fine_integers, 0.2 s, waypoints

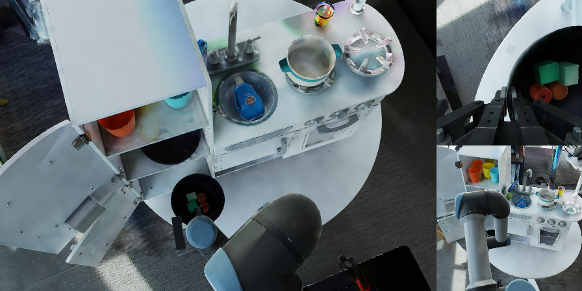R 489 324 -303, 17 -4 -98, 97 -18 18, 4. Camera 311 338 1119, 27 -10 -96, -35 -94 0
48888,32408,-30250,23103,19132,1658,431

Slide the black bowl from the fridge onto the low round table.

47434,32242,-30356,23973,17953,1556,7
